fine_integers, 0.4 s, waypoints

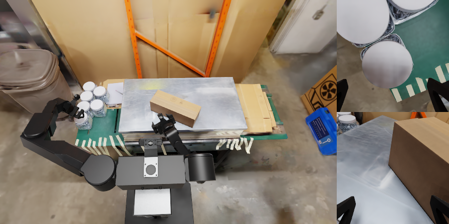R 373 -35 243, 82 37 -44, 47 -87 15, 95. L 475 530 169, 17 -9 -98, -44 -90 1, 100. Camera -185 -48 1254, 52 -3 -86, -4 -100 2
37310,-3500,24293,-24419,-7459,-15826,9492,47543,53041,16867,30020,-6896,2823,10000

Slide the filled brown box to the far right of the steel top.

38552,-1302,21840,-23323,-9984,-14869,10000,47549,53108,16875,30016,-6893,2831,10000
